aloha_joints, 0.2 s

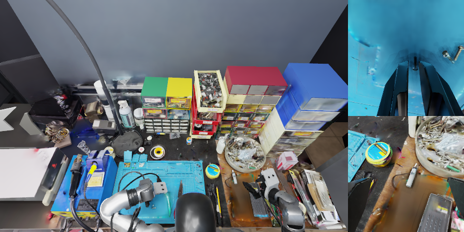R joints 12 -75 -73 -21 75 82 35, 228 -273 163, 73 35 -58, 38 -92 -7, 82. L joints -92 85 -73 -43 -47 85 -47, 192 186 12, -1 1 -100, -95 -30 1, 11. Camera -74 66 935, 65 0 -76, 1 -100 0
[-1.606, 1.480, -1.277, -0.759, -0.825, 1.487, -0.814, 0.13, 0.213, -1.306, -1.272, -0.360, 1.301, 1.425, 0.617, 1.00]

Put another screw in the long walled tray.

[-1.608, 1.479, -1.279, -0.758, -0.822, 1.487, -0.817, 0.13, 0.213, -1.306, -1.272, -0.360, 1.301, 1.425, 0.617, 1.00]
